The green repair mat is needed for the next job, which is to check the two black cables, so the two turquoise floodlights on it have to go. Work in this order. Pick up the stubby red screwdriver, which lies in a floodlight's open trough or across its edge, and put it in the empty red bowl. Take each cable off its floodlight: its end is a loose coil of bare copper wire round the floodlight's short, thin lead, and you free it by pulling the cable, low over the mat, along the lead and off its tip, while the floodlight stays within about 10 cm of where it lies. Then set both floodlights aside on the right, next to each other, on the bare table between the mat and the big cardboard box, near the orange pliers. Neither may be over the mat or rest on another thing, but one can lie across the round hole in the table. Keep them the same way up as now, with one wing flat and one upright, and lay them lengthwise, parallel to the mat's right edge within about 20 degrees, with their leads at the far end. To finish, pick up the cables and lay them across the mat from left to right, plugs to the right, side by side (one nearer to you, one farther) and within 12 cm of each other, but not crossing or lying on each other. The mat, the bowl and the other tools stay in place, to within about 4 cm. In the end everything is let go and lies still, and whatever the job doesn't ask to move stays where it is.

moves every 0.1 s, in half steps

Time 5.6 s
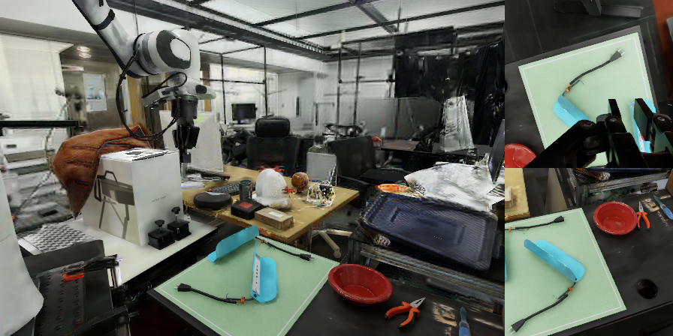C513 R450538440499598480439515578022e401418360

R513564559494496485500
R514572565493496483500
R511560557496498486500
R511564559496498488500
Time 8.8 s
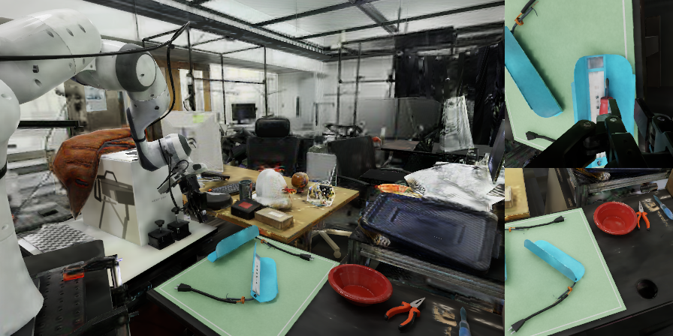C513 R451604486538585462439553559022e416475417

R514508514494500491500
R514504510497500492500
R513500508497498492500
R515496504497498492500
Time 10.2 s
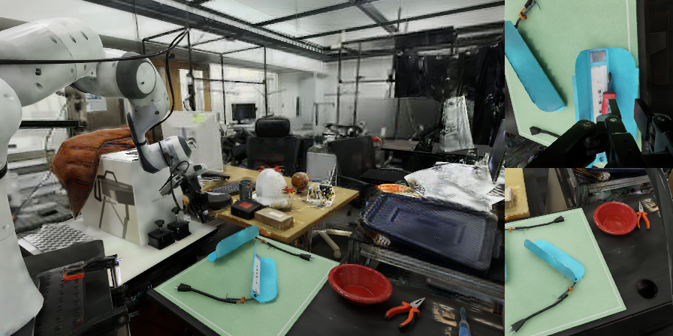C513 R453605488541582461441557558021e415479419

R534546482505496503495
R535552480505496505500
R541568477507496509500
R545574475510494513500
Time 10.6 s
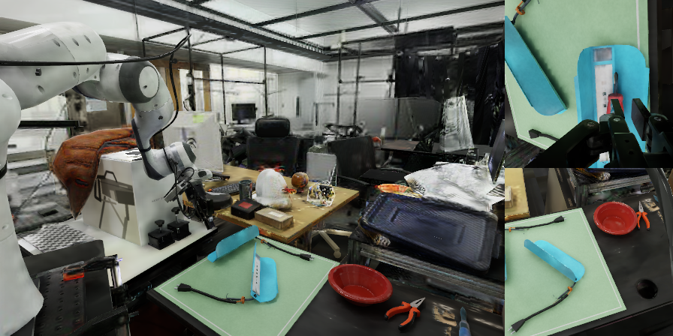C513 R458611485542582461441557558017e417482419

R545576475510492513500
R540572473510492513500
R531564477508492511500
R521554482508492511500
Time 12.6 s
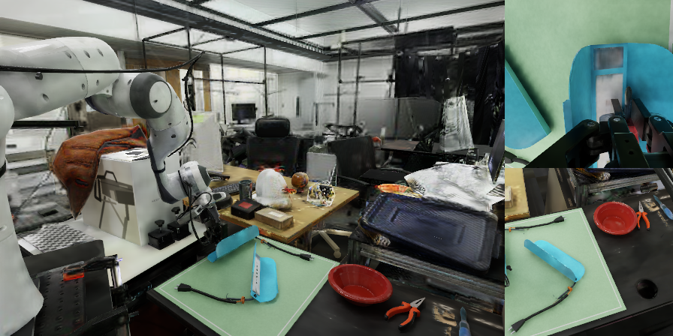C513 R470631477538586467436550558017e424491417

R498504500
R494500499
R492498499
R492498499
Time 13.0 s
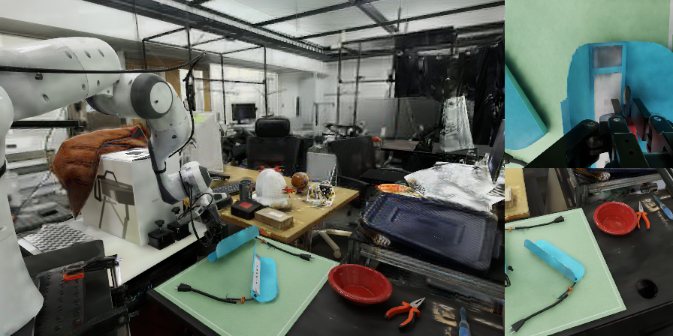C513 R469631478537587468435549558017e425491417

R495498497
R499498496
R499498494
R499498496
R499496496
R500496498
R500496498
R500496498
R500496498
R500496498
R500496498
R500496498
R500496498
R500496500
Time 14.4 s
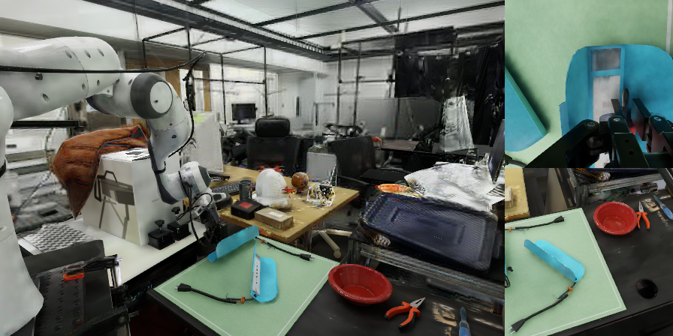C513 R469631477537587468435549558017e425490417

hold
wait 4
R502504498
R504506497
R504506497
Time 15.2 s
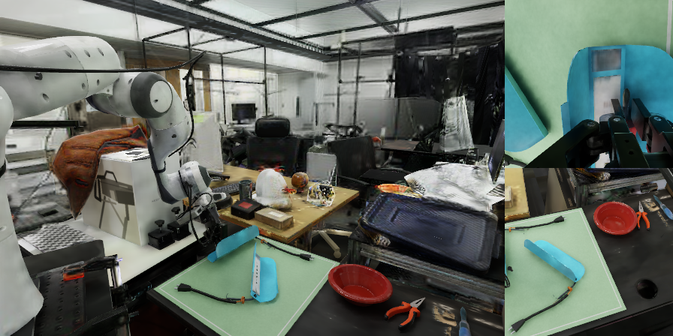C513 R469631477537587468435549558017e425490417

R504506497
R504506499
R502504500
R502504502
R502504502
R502504502
R502504502
R502504502
R502504502
R502504502
R500504502
R501504504
R501504504
R501504504
R501504504
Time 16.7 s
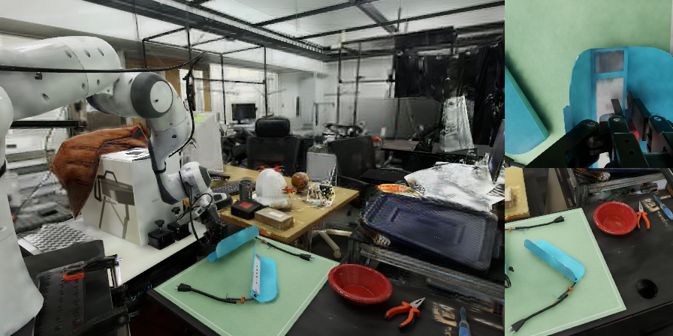C513 R469631477537587467435549558017e425490416

R501502504
R501502504
R501502504
R503500504
R503500504
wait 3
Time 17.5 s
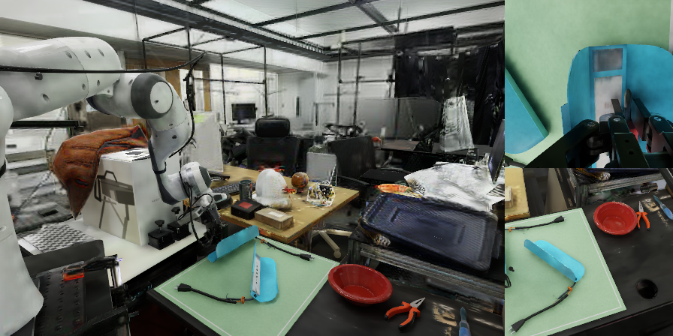C513 R470632477537587468435549559017e425491417

hold
hold
R498500498500498500483
R498500498500498500483
R498500498500498500486
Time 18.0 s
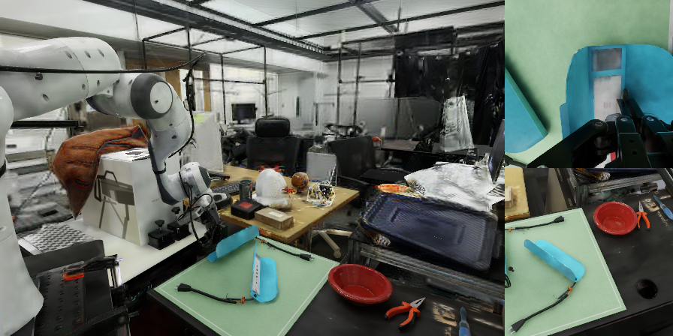C513 R469632477537587468435549558006e425491417

R500500498500500500494
R500500498500500500494
R500500498500500500494
R485466510
R471434523
R466394530
R466360530500502502494
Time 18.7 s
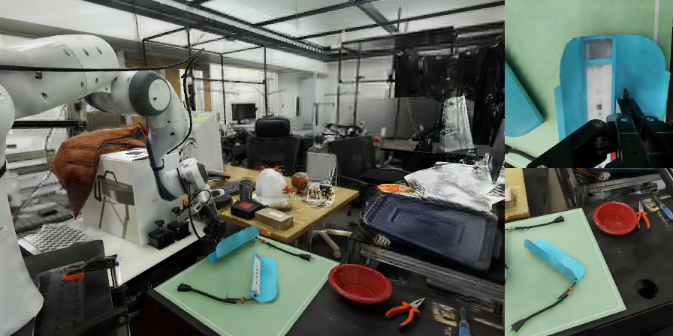C513 R467627482538588471435548558006e424488417

R497368494500504502494
R526388459501506506494
R549414429501508508494
R542444431501506508494
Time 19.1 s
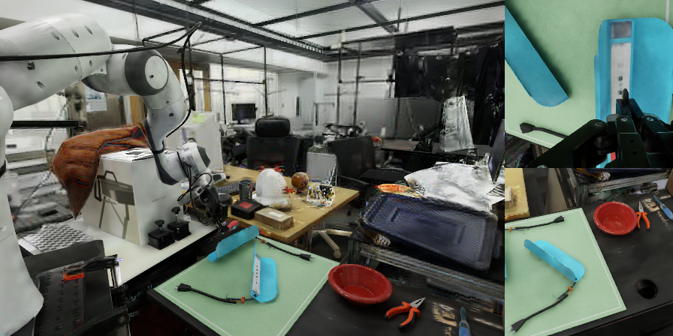C513 R470614483539588472436548560006e424477415

R548454432504504510494
R548456436506502509494
R557452436507500509494
R540456449505500507494
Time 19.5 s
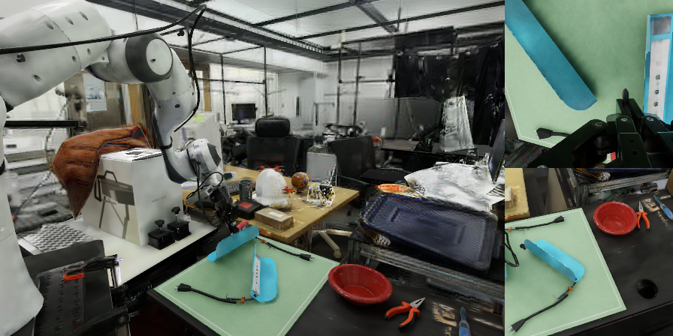C513 R481610475536590474436544564006e430471409

R546454448507500507494
R550456445507500507494
R560456442509500507494
R545462450505498505494
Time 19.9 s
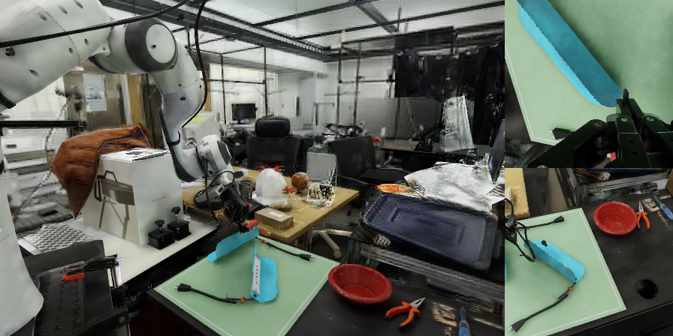C513 R490607469534591478437540566006e434467405

R550464447507498505494
R552466447507498507494
R562468444509498507494
R547470452507498505494
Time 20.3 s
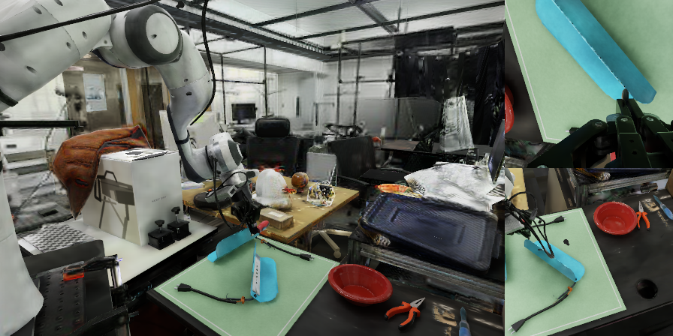C513 R500605462532593481436536568006e439464400

R551472451507500505494
R555474449507500505494
R563476448509500507494
R548476456507498507494
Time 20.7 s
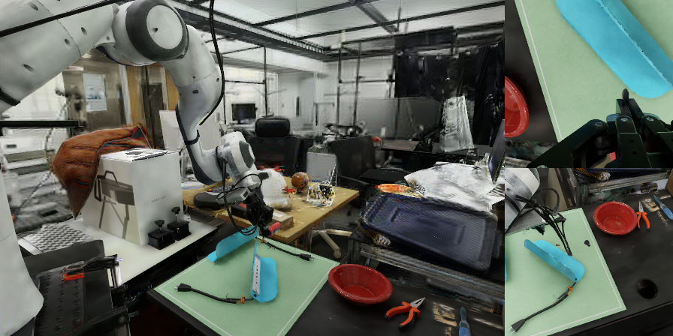C513 R509605456531594485437533570006e443463396

R551478453509500507494
R553478453509500507494
R561478450511500508494
R544480461509500507494
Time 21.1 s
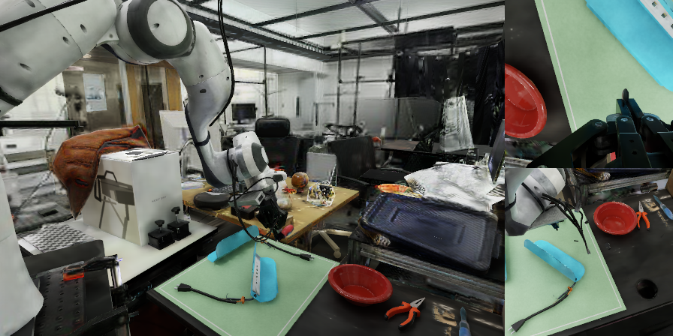C513 R519604449530595488436529571006e448464391

R548482460509502509494
R551484462509502509494
R560486458512502510494
R548486470511502508494
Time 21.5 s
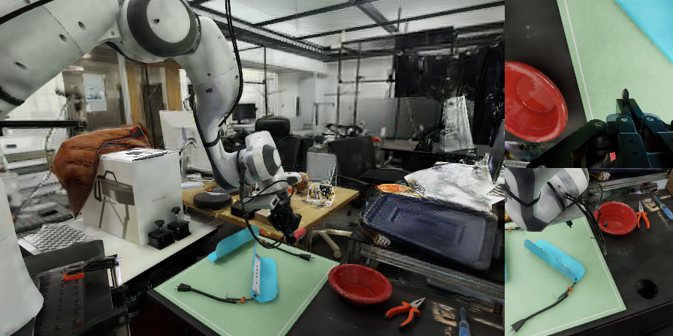C513 R528604441528595491437526573006e452464385

R556492471511502508494
R562500472513502508494
R572508470513502508494
R558508481511500506494
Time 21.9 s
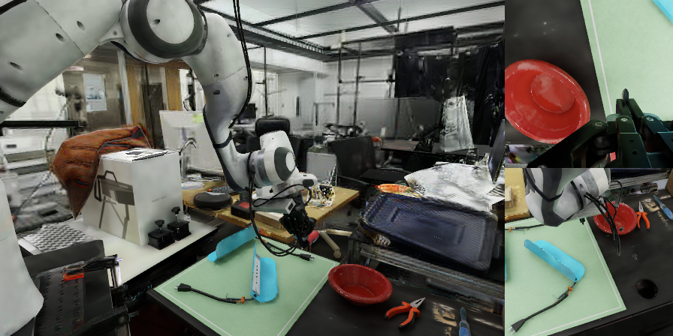C513 R537604435526596495437521575006e456465380

R563514478513500506494
R565520477513502508494
R575522474515502508494
R562516482513502506494
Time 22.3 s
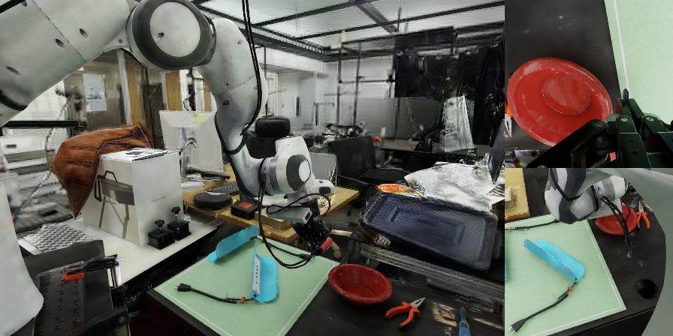C513 R545607429524597498437517576006e461470374

R566522479513502506494
R568528481513502506494
R575532478515502508494
R562526484513502506494
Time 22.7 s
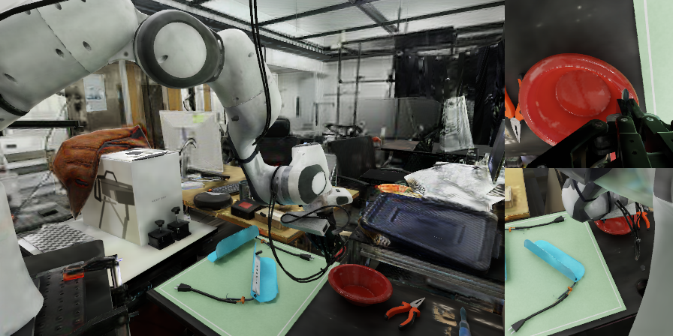C513 R554611424523597502438513577006e465477369

R566530479513502506494
R567536477511502506494
R572538478511502508494
R560532482509502507494
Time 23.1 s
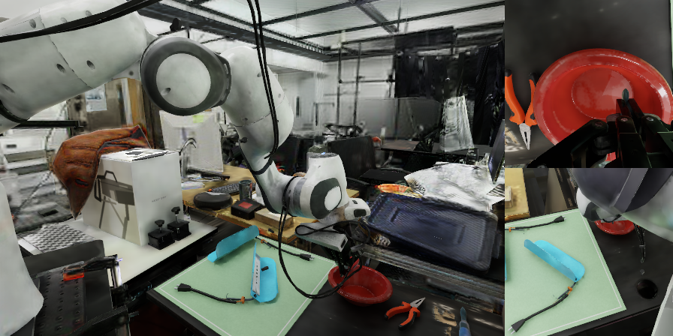C513 R562617419522597506438509578006e468486365

R547536492509502507494
R535538501507500507494
R525536506505500507494
R522532509505500505494
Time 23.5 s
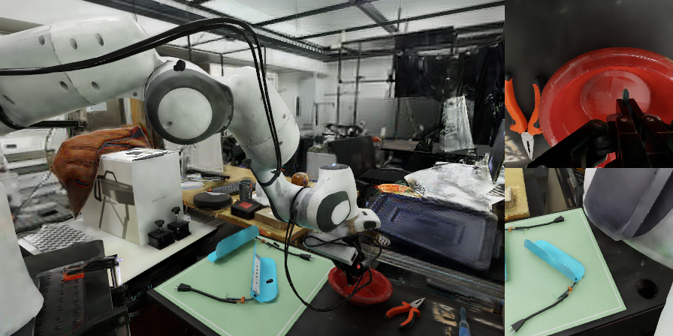C513 R566623417521597508438507578006e469495364

R519526507505502505494
R517520507503502506494
R513516508
R513512508
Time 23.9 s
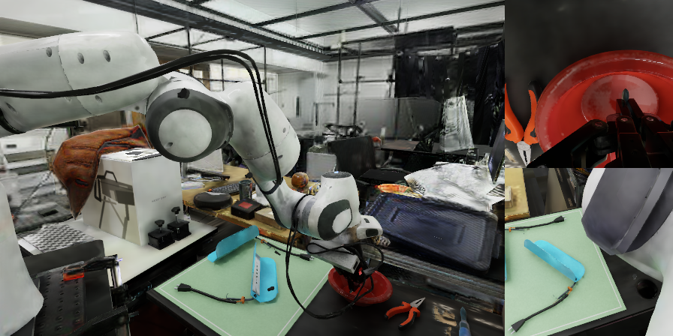C513 R568628417521597508438507578006e469501364

R512510510
R509510509
R509506509
R507500507
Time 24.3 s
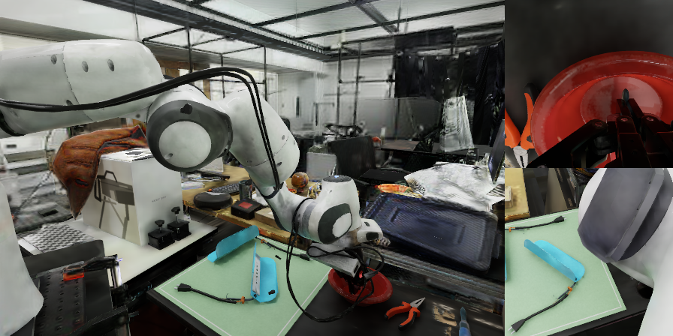C513 R568630417521597508438507579006e469505365

R507496507
R505492505
R505490505
R503490506
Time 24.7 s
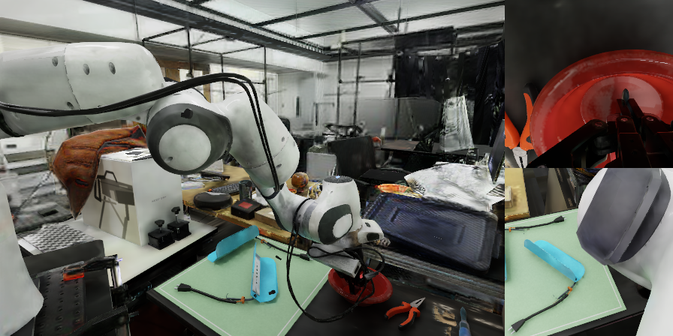C513 R569630418520598508439506579006e469506365

R503492506
R503496504
hold
hold
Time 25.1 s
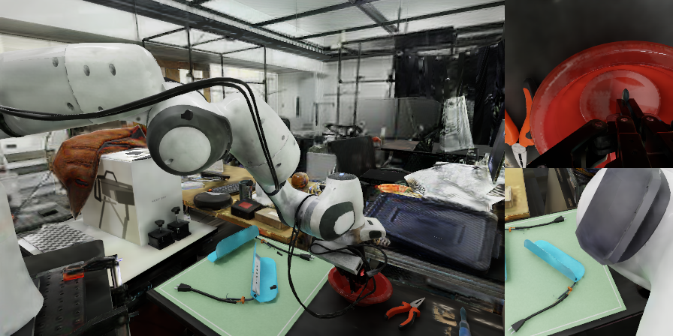C513 R569629418519598509438505579006e469506365

hold
hold
hold
hold
hold
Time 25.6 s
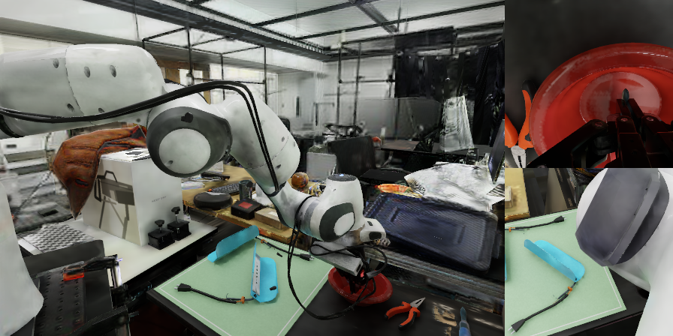C513 R569630418519598509439505579006e469506365

R500498500500500500532
R498498498500500500532
R498498498500500500530
R496500499500500500520
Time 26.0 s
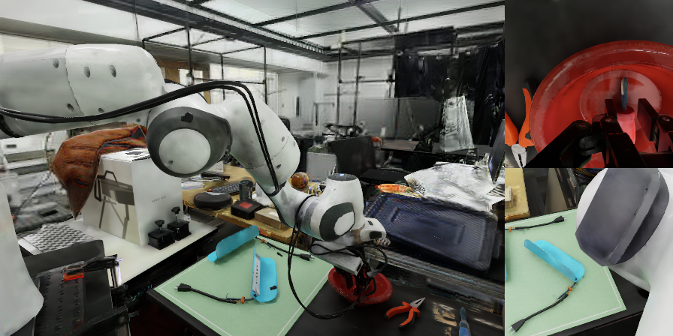C513 R569629418519598509439505579033e469506365

R487462496500500500510
R477424496500502500500
R437402496503516504500
R396392494503528508500
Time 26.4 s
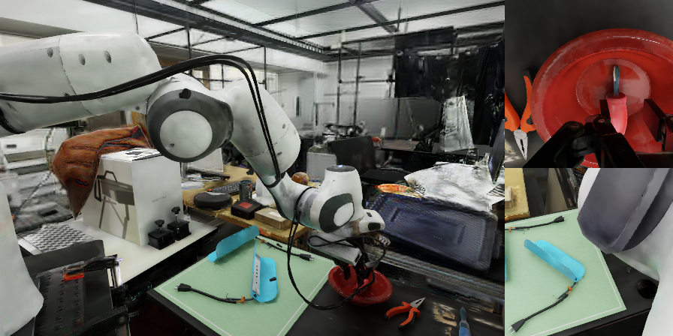C513 R568622421519598510440503580039e469498365

R370408486502534510500
R361426478500536510500
R362440471500536510500
R390456471499530508500
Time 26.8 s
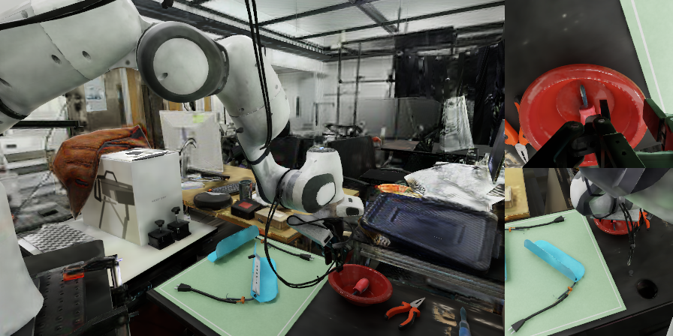C513 R553613423516598509452499588039e467479365

R394462472499530506500
R397464476499532504500
R390466481501534504500
R406468485501528504500
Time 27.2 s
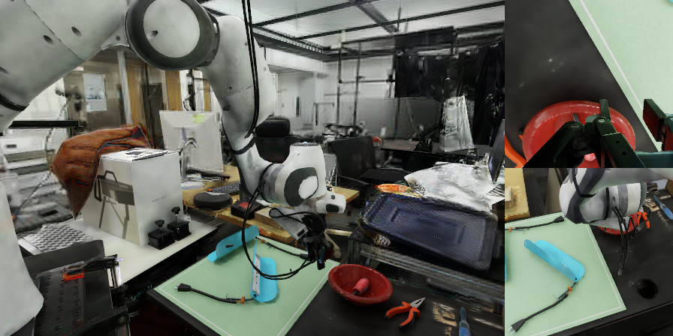C513 R540610422513599508464498593039e463469367

R404470485501530504500
R402472483501532504500
R394474484501536504500
R410478484500530502500
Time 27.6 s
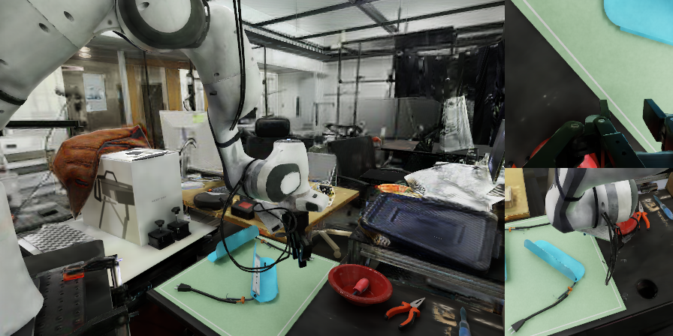C513 R528609423511599506477496597039e459462370

R409478486500530502500
R405480487500532502500
R395480486501536504500
R413480486500530502500
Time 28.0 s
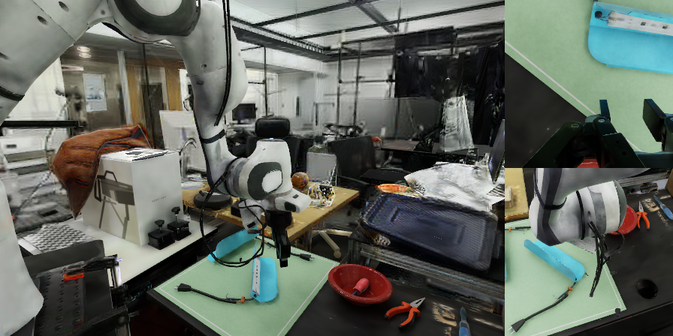C513 R515608423508600505490496599039e455457374

R411480488500530502500
R409480486500532502500
R399482488500536502500
R415482487500530502500
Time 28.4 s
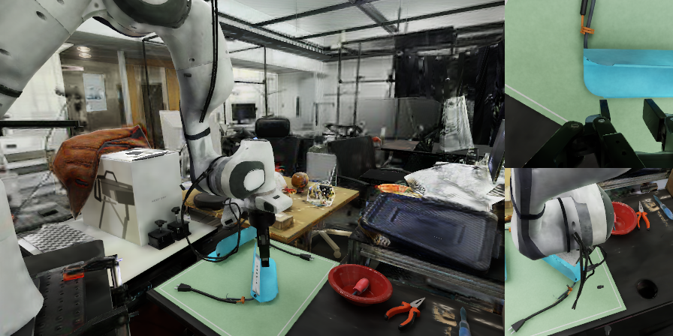C513 R503608424506600503503496600039e450453377

R413482488500530502500
R409484488500532502500
R401484487500536502500
R417484489500530500500
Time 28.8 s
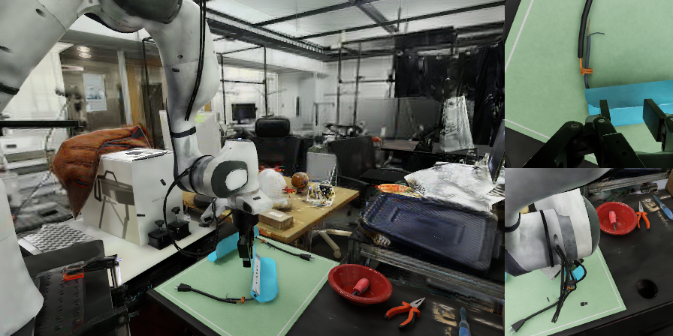C513 R491609425504600502516497599039e445450381

R415484489500530500500
R415486489500532502500
R413486488500534502500
R421486488500530500500
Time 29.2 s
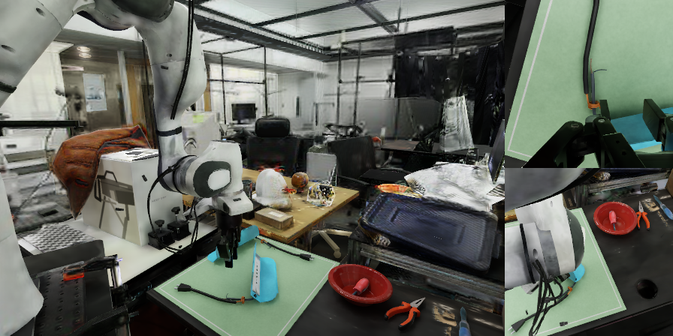C513 R479609425502600501529499596039e441448385

R431486489500528500500
R443486487500524500500
R453484487500522498500
R461484486502518498500
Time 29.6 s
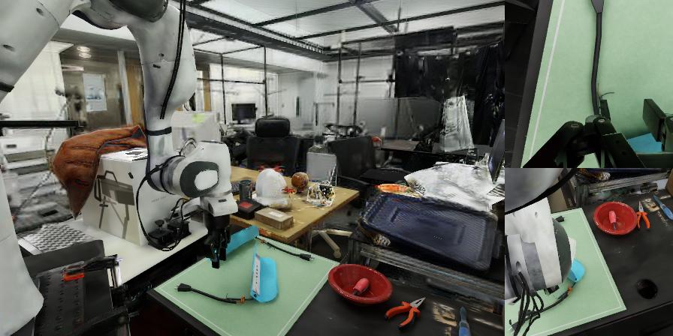C513 R471610425501600500537500593039e437447387

R468484487502516498500
R472484488502514498500
R474484488502514498500
R474484490502514498500
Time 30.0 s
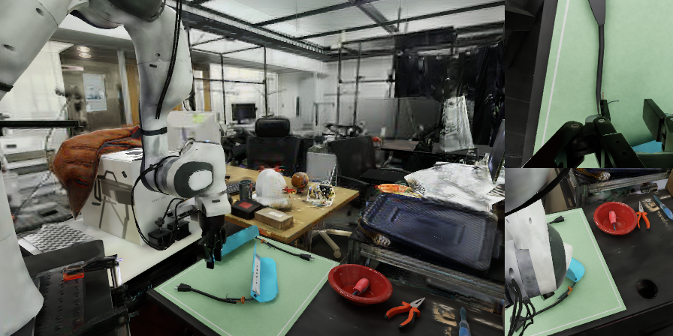C513 R468610425500600500541500591039e436446388

R474486490502514498500
R478484489502512498500
R484484490502510498500
R490484489502508498500
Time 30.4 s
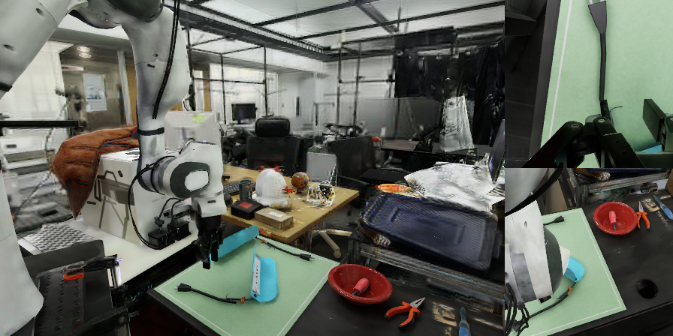C513 R465610426500600499543501590039e435446389

R494484489502508498500
R494484489502506498500
R494484489502506498500
R494484491502506498500
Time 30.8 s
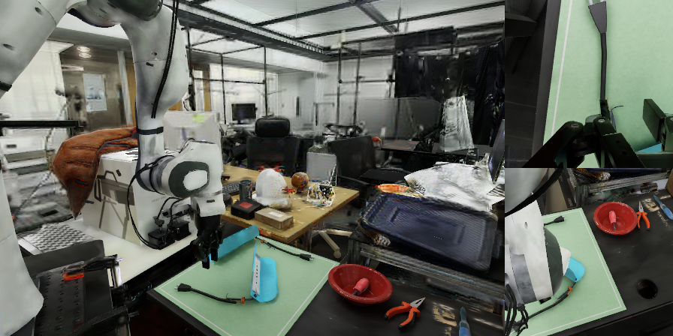C513 R465609425500600500545500589039e434445388

R495488493
R497492496
hold
hold
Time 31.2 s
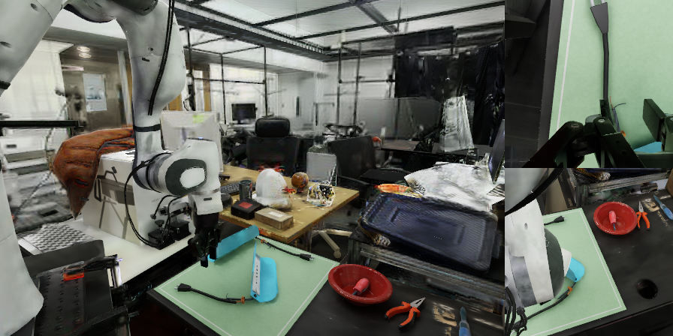C513 R465608424501600500546499589039e433443388

R502504502
R502504502
R502504502
R502504502
R502504502
R502504502
R502504502
R502504502
R502504502
R502504502
R502504502
R502504502
R502504502
R500504502
R500504500
hold
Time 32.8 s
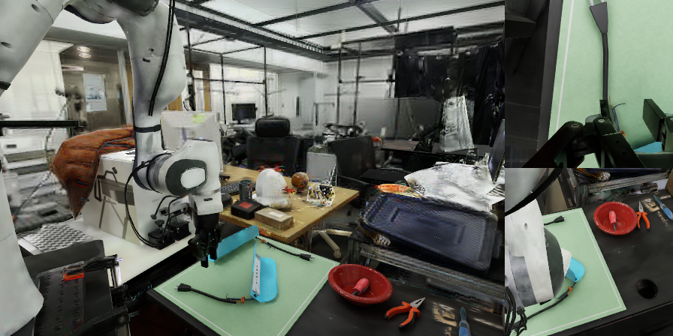C513 R465608424501600500546499589038e433444388

hold
hold
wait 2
R492528499
R484556499
